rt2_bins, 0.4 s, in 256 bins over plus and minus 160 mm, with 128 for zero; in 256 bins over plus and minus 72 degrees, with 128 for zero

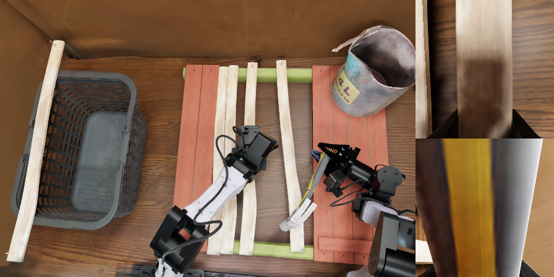R 382 -177 169, 53 85 0, 43 -27 86, 35. L 392 18 61, 41 -1 -91, -1 -100 0, 35. Camera 156 7 1128, 26 13 -96, 4 -99 -13

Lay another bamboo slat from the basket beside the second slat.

0 128 128 128 128 128 128 255 128 128 128 128 128 128 255
